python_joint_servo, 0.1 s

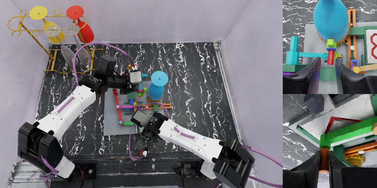R joints 55 96 64 -56 5 -94, 214 -89 70, 9 -5 -99, 51 86 1, 15. L joints -27 105 83 -23 46 43, 371 0 182, 11 -86 -49, -99 -7 -11, 26. Camera 73 -3 839, 37 -2 -93, -2 -100 1
right.servo_j([0.956, 1.684, 1.122, -0.985, 0.093, -1.644])
right.gripper.move(0.015)
left.servo_j([-0.473, 1.834, 1.452, -0.403, 0.802, 0.753])
left.gripper.move(0.026)

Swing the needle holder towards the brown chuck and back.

right.servo_j([0.944, 1.681, 1.115, -0.970, 0.103, -1.653])
right.gripper.move(0.000)
